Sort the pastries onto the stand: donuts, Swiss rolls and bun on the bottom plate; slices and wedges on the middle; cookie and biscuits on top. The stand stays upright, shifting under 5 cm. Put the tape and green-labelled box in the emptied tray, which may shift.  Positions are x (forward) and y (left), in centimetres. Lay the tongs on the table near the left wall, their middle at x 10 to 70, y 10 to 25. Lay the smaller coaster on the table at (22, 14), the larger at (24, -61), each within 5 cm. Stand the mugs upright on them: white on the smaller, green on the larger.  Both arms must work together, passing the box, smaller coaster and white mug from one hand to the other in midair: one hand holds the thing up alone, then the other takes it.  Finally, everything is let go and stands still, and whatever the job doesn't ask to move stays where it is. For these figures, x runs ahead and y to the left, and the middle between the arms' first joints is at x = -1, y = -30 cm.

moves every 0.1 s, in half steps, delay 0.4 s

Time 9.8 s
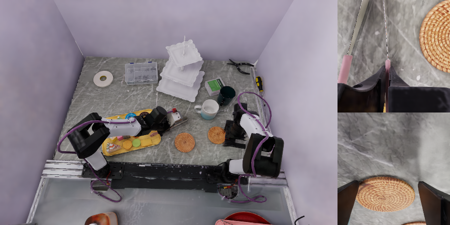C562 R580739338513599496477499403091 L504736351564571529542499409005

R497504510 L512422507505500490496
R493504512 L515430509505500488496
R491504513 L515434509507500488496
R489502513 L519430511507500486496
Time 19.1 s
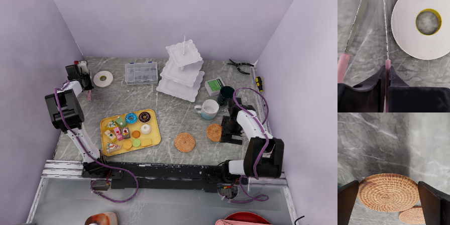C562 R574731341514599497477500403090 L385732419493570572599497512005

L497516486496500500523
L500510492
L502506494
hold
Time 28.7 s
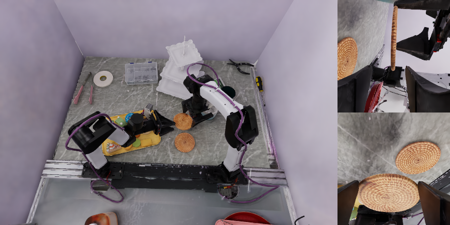C562 R529716356504600491541490409090 L509716347590518539512402518049

L520496507506506500500
L516492503506506500500
L512488501506506500500
L510486501506506498500
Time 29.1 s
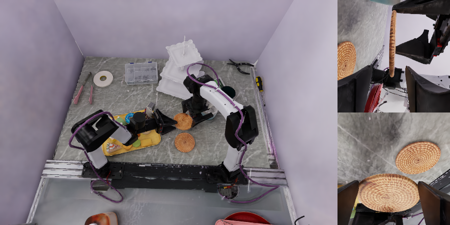C562 R529716356504600491541490409090 L511717349591518538512402518049

L510486501506506498500
L510486501506506498500
L508490500506504500500
L504496500
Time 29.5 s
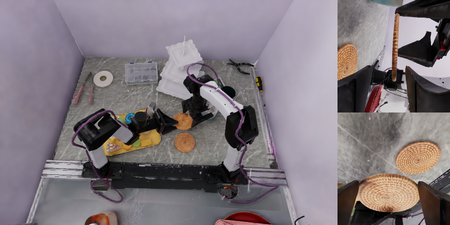C562 R529716356504600491541490409090 L512717349591518538512402518049

L502502498
hold
hold
hold
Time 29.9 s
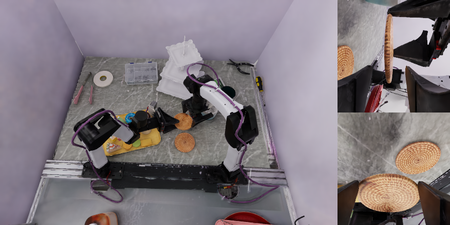C562 R529716356504600491541490409089 L513715349591516537512402515049

hold
hold
hold
hold
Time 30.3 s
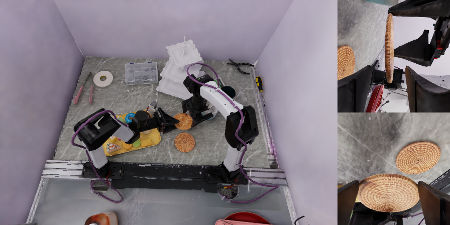C562 R529716356504600491541490409089 L513716349592517537512402515049

hold
L500496500500500498460
L500496500500500498460
L500496500500500498462
L500496500500500498489
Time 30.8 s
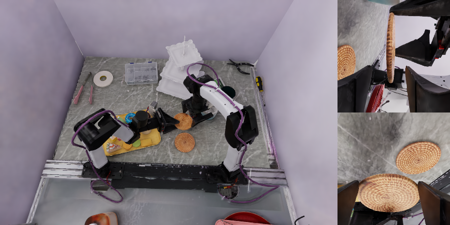C562 R529716356504600491541490409089 L513716349592517536513402515049

L498500498500500500494
L498502498500500500495
L498502498500500500495
hold
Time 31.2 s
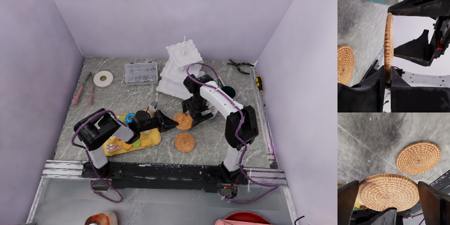C562 R529717356505600492541490409089 L514716349592517537512402515006

hold
hold
hold
R500500498500500502514
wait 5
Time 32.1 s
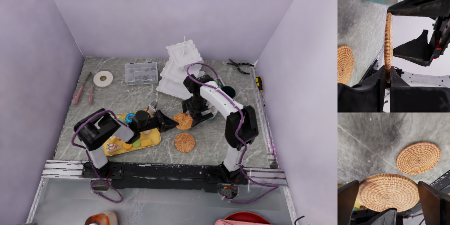C562 R529717356505600492541490409090 L514715349592517537512402515006

hold
R502496500
R506496504502498500500 L494498496
R510498505502496500500 L490498493500502500495
R523498513506488500500 L475498489498502502495
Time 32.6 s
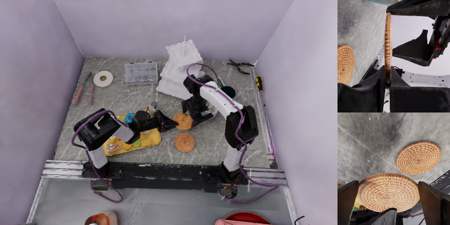C562 R529717355504600491541490409090 L514716349592517536512402515006

R533498520510482499500 L463492490500500502495
R546492527518472497491 L446490493498492504495
R558486535526466496491 L430492502494486508495
R560478535530462494484 L419502519491478513495
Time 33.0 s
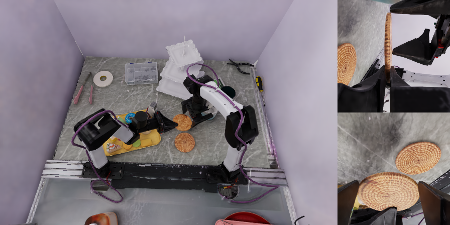C562 R529717355504600491543490410090 L512717348592518535513402516006

R562476536534460492490 L414512533487472517495
R552480533528466492494 L428520532487476517495
R546484531525468491491 L430528536483476517495
R544484530523470489492 L428532542483474517495
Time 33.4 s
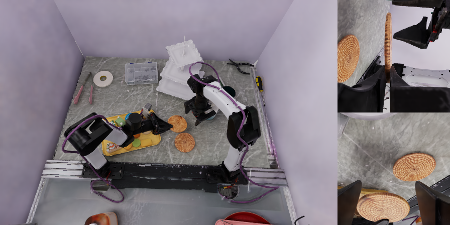C562 R535717357504600497554496416079 L503714347590519540513402517006

R544484530525470489494 L421532549483472517495
R544480530525470489491 L417528549483472517495
R542478532525470491491 L414526543481472515495
R538478532525470489493 L414526539479474515495
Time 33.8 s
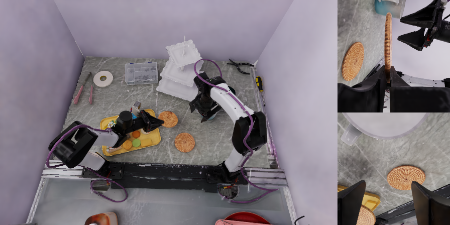C562 R541715359505600507566502425065 L492714353583524551515404521006

R530484528521478491500 L441524523483482511495
R526484529521478489491 L439522520482484509495
R526482531521476489492 L435518520482482509495
R530478534523474489494 L417512527480476509495
